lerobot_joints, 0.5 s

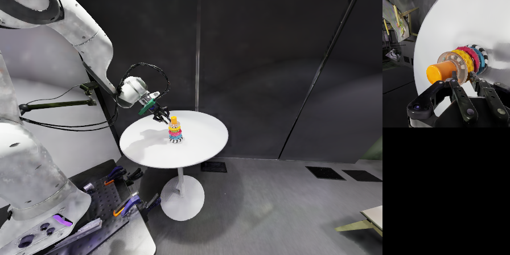R joints 17 13 7 -128 -61 135 31, 563 134 155, 40 -48 -78, -51 59 -63, 27. Camera 192 -485 498, 61 63 -49, 72 -70 -1
{"j1.pos": 16.9, "j2.pos": 12.7, "j3.pos": 7.4, "j4.pos": -127.6, "j5.pos": -60.7, "j6.pos": 134.8, "j7.pos": 31.2, "grip.pos": 33}

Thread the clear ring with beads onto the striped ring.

{"j1.pos": 18.4, "j2.pos": 8.7, "j3.pos": 8.6, "j4.pos": -128.9, "j5.pos": -57.0, "j6.pos": 132.2, "j7.pos": 29.2, "grip.pos": 32}
